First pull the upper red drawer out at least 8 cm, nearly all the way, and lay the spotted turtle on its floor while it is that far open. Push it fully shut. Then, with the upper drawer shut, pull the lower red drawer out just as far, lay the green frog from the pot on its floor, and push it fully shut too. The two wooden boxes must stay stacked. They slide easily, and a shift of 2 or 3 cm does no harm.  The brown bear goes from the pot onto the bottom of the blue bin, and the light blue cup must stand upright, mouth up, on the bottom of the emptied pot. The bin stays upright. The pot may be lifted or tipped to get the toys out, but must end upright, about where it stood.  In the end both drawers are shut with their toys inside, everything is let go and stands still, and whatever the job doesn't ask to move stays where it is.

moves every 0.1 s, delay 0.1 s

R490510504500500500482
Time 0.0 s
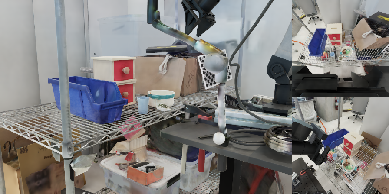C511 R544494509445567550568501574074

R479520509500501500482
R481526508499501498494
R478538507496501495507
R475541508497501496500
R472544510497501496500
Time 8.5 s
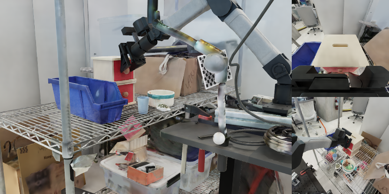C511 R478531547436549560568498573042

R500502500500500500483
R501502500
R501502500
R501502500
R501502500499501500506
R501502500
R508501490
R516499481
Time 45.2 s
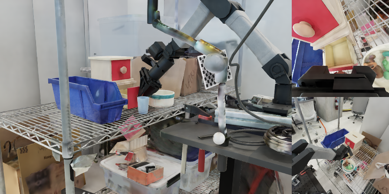C511 R495559531435572523571547553022

R499500496
R499500497
hold
hold
R500500499500500500514
R500500500500500500513
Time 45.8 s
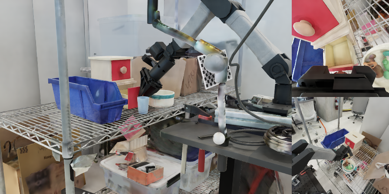C511 R495559530434572521570548553027

R499499501500501500507
R497496505
R497496505
R497496505
R497496505
R494482507503502503500
R492468509505501505500
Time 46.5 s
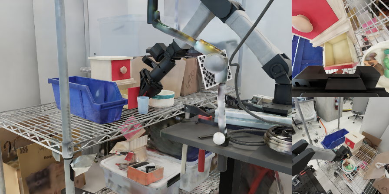C511 R496560530435573520570548553033

R497462503503501503500
R503457498501501501500
R503451499
R502449501503502502500
R503448512504507501500
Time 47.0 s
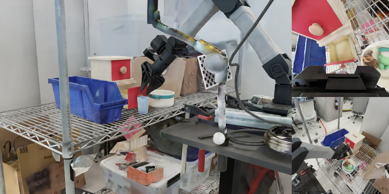C511 R499550527436575519571547552033

R505445522506512501500
R507457533507517498500
R511471539507521495500
R514489543506523492500
R519502544504524490500
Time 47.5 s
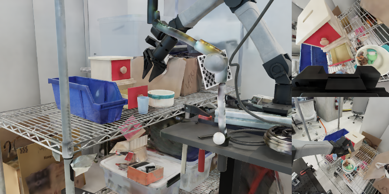C511 R502538533446578532582539542033

R520505548504525490500
R521509549504526489500
R522512548503526488500
R522511548503526488500
R521510549503526488500
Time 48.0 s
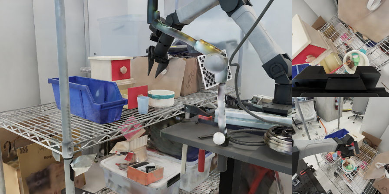C511 R508537548469583547595525518033

R521511549503526488500
R516511537503520492500
R513521527501515494500
R512528517498510494500
R510532515497508493500
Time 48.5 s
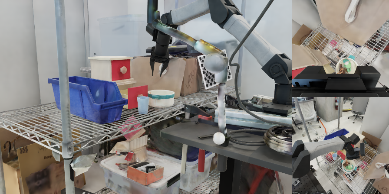C511 R513539558489585552599514497033

R510531512497507494500
R508527511498505496500
R507522509499504497500
R506519509499503498500
R505519508499503498500
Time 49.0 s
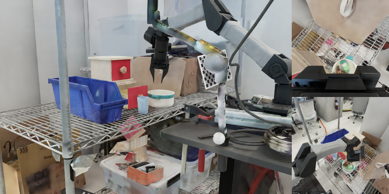C511 R514546559496586550599509494033

R505520507498503498500
R505521507498503498500
R506521506498502498500
R506518506498502498500
R506515506
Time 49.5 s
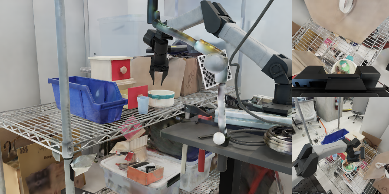C511 R514549560497587549599507493033

R506514506
R506513506
R506513506
R505512505
R503508503
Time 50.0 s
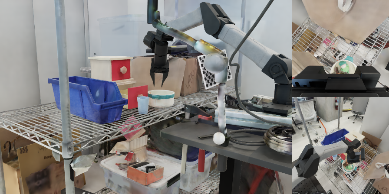C511 R515552561499588548599506492033

R501502502
R498498501
R498497501
hold
hold
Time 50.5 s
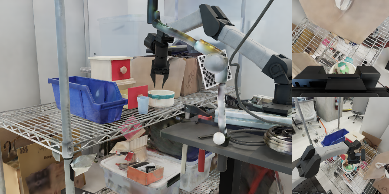C511 R516552562499588548599506491033

hold
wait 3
R500507498499500499524
R501514498498500499524
R501520497498500498511
R502524496497500498500
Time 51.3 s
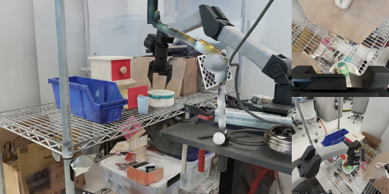C511 R516554561500588547599505491056

R502525497497500498500
R502525497498500498500
R502526496497500498500
R504524495497500497500
R505523494497500497500
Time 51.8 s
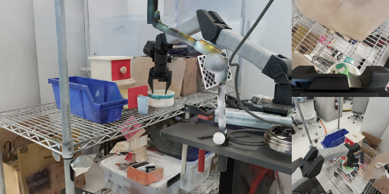C511 R517562560502589545600502491056

R503517495497500498500
R503514495498500498500
R503514495
R503515495498500498500
R504517494497500497500
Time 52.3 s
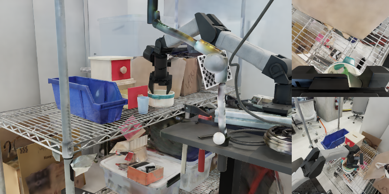C511 R517565560503590544600501490056

R505519493496499497500
R504515494497499498500
R501507497
R500502498
R500502498
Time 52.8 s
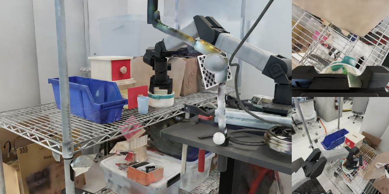C511 R518569559506591541599498490056

R500502498
R500502498
R500502498
R500502498
R501502497
R501502497
R501501498
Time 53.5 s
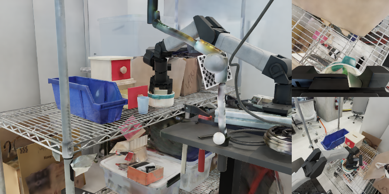C511 R519570558506591541599498490056

hold
R499498500
hold
R499498500
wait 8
R500499500500500500460
R500499500500500500460
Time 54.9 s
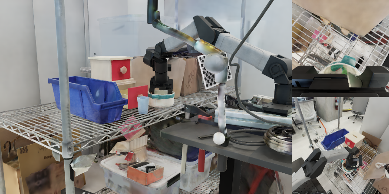C511 R518571558505591540600498491042

R500498501501501500469
R500498501501501500477
R500499501501501500477
R500498501501501500477
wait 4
R497484504503501502490
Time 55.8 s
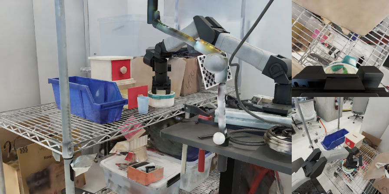C511 R518570558505591541600498491035

R494470507505500504490
R497459504504500503490
R500451501503500503490
R503447498
R503448496502500502490
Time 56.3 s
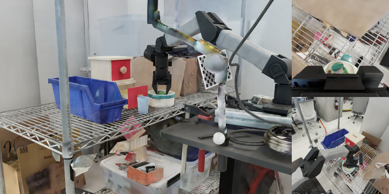C511 R519560558504591542600499491035

R500450489502496500490
R496451484503491499490
R486451484508485500490
R477452480510479500490
R469458477511474501490
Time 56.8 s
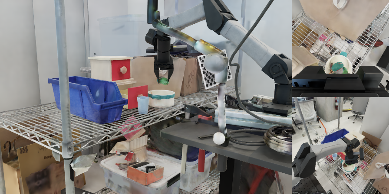C511 R518543553501588547600500500034

R469465475509472501490
R473470475508472500490
R475472476508472501490
R474471476508471502490
R473469475509471502490
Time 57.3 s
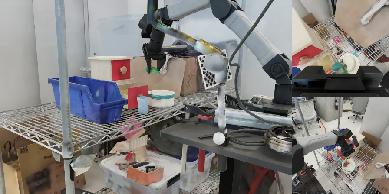C511 R507532546481581555595501531034

R472468474509470502490
R472469474509470503490
R471472475509470504490
R471475477509470504490
R477495484505477501490
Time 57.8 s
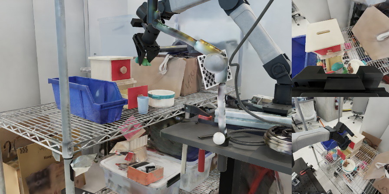C511 R496522539458572555580500560034

R482511490502483499490
R487522494500489498490
R489528496499491497490
R491531495498493496490
R492536496497494496490
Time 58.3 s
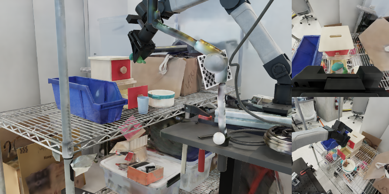C511 R491521539450569553572498570034

R492536496497495496490
R493534496497496496490
R494532496497496496490
R494531496497497496490
R493530497498497496490
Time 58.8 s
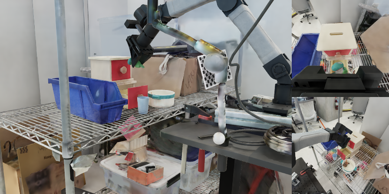C511 R489526539450569552571498570034

R493530497498497497490
R494526497498497497490
R495523495498497497490
R496522495498497497490
R496522495498497497490
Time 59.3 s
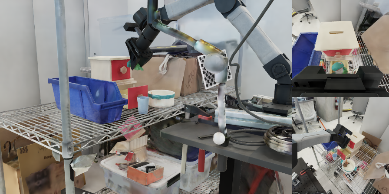C511 R489528540450569552571498570034

R496522494497497497490
R497523494497497496490
R497520494498497497490
R497511495499497498490
R498502497
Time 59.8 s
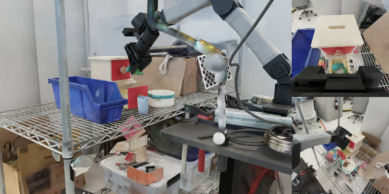C511 R488534538451572550569497572034

R498497500
R499497501
R500497502
R500497502
R500497502
R500497501
R500497501
R500497502
R500497501
R500497501
R500497501
R500498501
R500497501
R500498501
R500498501
R500498501
R498506503500502501490
R495514505500504501490
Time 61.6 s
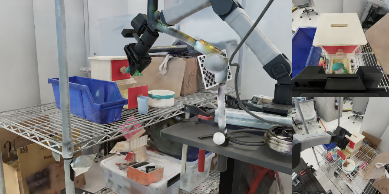C511 R487534538450571549568498573034

R495522507500504500490
R496531508499503499490
R496534508499503499490
R497532509
R499530507499502498490
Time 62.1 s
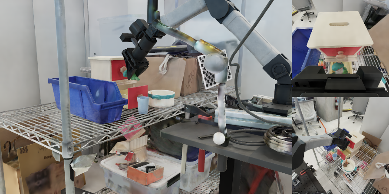C511 R484541541448569551569499572033

R500531504498502497490
R500531504498502498490
R499531504
R497529506500501500490
R497529507501501500490
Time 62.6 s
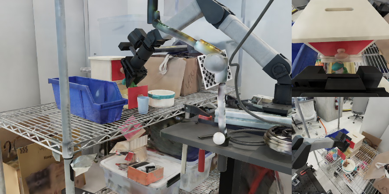C511 R482549542448569551569499572033

R499526505
R498523506501501500490
R496519507502500500490
R496517508503500501490
R497514507
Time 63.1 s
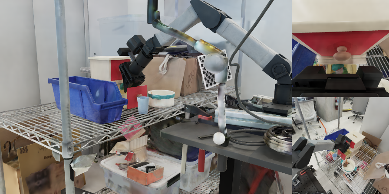C511 R479555544446566552569499572033

R498513506502500500490
R498512506502501501490
R497513507502501501490
R497514507502501501490
R499514505
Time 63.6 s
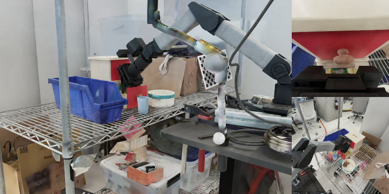C511 R477556546443562554569499573033

R501513504
R502511503
R502510503
R502509503
R502509503
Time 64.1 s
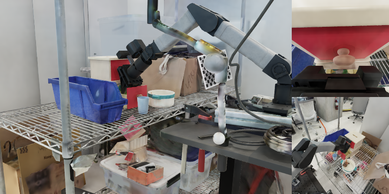C511 R476557546443561555569499573033

R502508503
R502506503
R502505502
R502505501
R502504500
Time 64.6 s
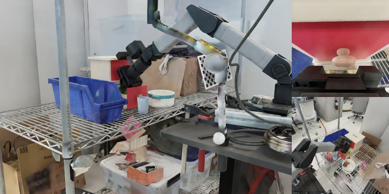C511 R476558547444561555569498572033

R502504500
R502504500
R502504500
R502504500
R502503500
R502503500
R502503500
R502503500
R502503500
R502503500
R502503500
R502503500
hold
R499497498
R499496498
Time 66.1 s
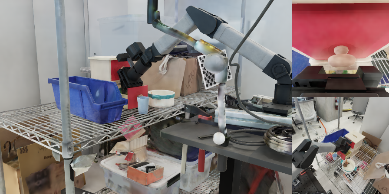C511 R477560547444562555569498572033

R499497498
R499497498500499501516
R499497498500499501516
R499497498500500500514
R500497499
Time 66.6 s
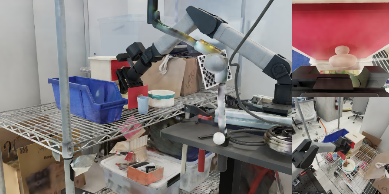C511 R477560547444562555569498572047

R500497499
R500497499
R500497499
R500497499
R500497499
R496477501502500503500
R493458503504500506500
R497453500504500506500
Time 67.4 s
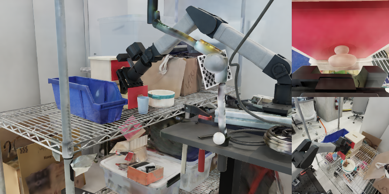C511 R477560547444562555569498572047

R500447496504500506500
R500441493505500506500
R499439491505499507500
R502439487505499507500
R505441482504499506500
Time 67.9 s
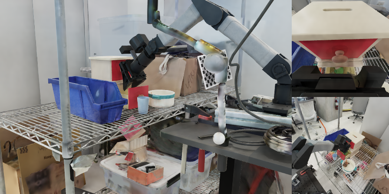C511 R482548544444561556570498571047

R505440476502498509500
R505438473501497512500
R513447473497498516500
R519457476493498518500
R514469482492498515500
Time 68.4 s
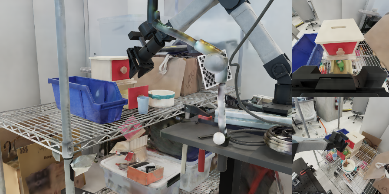C511 R490535534439557555570507571047

R511480483489497515500
R512486484487497517500
R510500485484497515500
R504508488484496512500
R498508492487496510500
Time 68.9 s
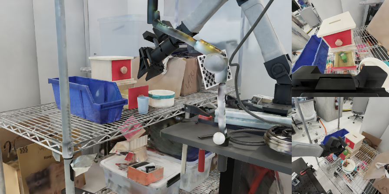C511 R497539528432558545568528568047

R493511496487495511500
R491517499487495511500
R493521499487496509500
R495520499490497505500
R494514498494497504500
